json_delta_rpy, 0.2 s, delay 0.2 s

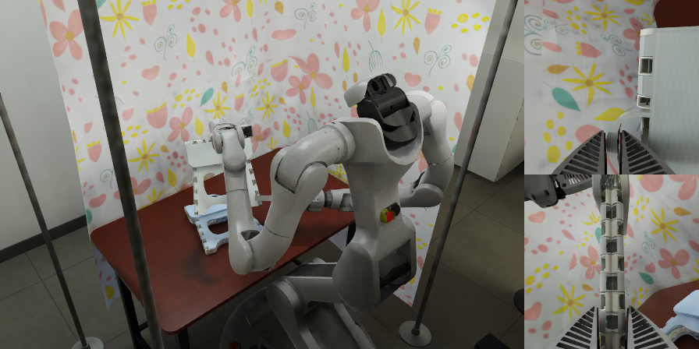R 409 23 170, 53 84 12, 72 -37 -59, 29. L 592 61 378, 81 -41 -41, -39 13 -91, 15. Camera -616 855 1175, 63 -53 -56, -64 -77 0

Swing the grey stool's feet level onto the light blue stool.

{"right": {"position": {"x": -5.9, "y": 0.6, "z": -9.1}, "rotation": {"roll": 1.7, "pitch": 6.1, "yaw": 0.7}, "grip": 0.16}, "left": {"position": {"x": 11.7, "y": -1.6, "z": -32.0}, "rotation": {"roll": 1.6, "pitch": 4.7, "yaw": 1.1}, "grip": 0.00}}
